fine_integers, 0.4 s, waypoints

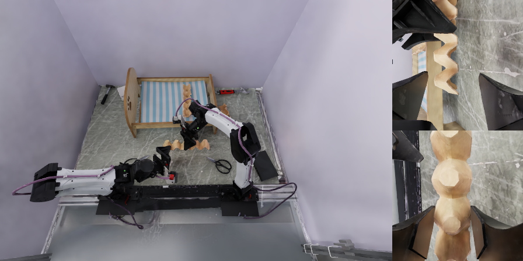R 227 -15 115, -37 67 -65, 88 4 -46, 51. L 158 60 137, 58 -73 -35, -50 2 -87, 76. Camera -193 -20 974, 51 -5 -86, 0 -100 6
22722,-1547,11480,-17299,-14926,-2132,5063,15839,6040,13742,-12433,21211,-16899,7560

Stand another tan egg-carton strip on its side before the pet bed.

21300,-1393,10911,-17077,-14754,-1630,4782,15839,6038,13746,-12493,21184,-16935,7562
